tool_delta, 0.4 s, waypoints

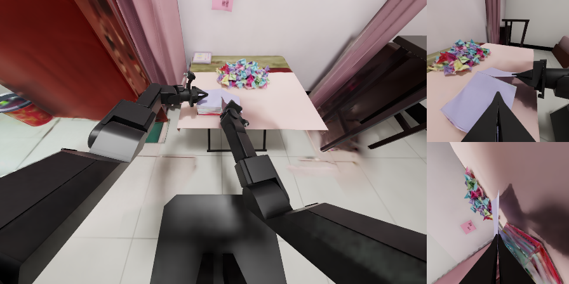R 99 460 489, 18 37 91, -52 82 -23, 1. L -37 399 506, 89 27 35, 37 0 -93, 0. Base. Camera 526, 0 86 50, 100 0 0

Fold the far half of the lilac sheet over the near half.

R506502500500501499499 L500500500500500500500
